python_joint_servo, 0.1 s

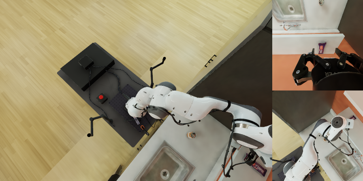R joints 7 9 8 -78 -9 113 13, 690 140 599, 44 0 -90, 0 100 0, 87. Camera 155 -225 1423, -23 25 -94, 75 67 0
arm.servo_j([0.123, 0.159, 0.131, -1.366, -0.152, 1.964, 0.231])
arm.gripper.move(0.087)

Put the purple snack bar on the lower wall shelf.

arm.servo_j([0.123, 0.160, 0.131, -1.365, -0.152, 1.963, 0.231])
